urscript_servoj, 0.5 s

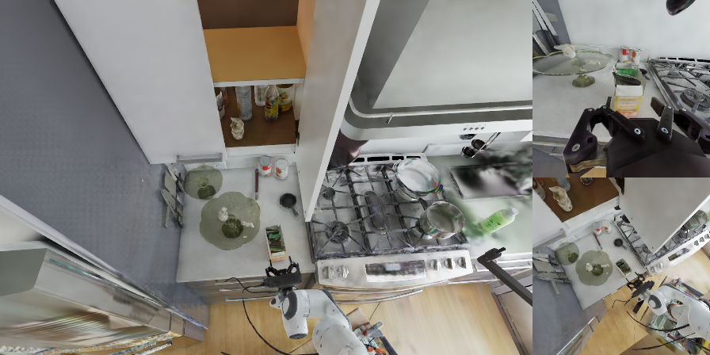R joints -6 -21 12 -163 -144 144 -18, 488 -19 111, 89 -30 -33, -31 -95 1, 84. Camera 170 222 1407, 48 -26 -84, -48 -88 0
servoj([-0.1064, -0.3639, 0.2026, -2.8455, -2.5150, 2.5051, -0.3216])
rq_move(6)

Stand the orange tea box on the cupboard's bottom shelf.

servoj([-0.1093, -0.3689, 0.2053, -2.8506, -2.5195, 2.5160, -0.3145])
